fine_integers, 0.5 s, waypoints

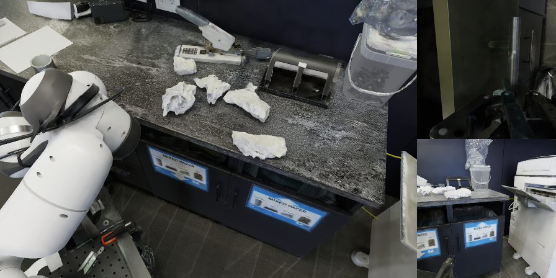R 141 568 -101, 54 27 -80, -66 -45 -60, 13. Camera 271 -220 749, 32 49 -81, 84 -54 1
14148,56759,-10084,-22458,12349,-4929,1257

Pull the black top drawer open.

11179,54613,-10708,-23577,12747,-4162,43
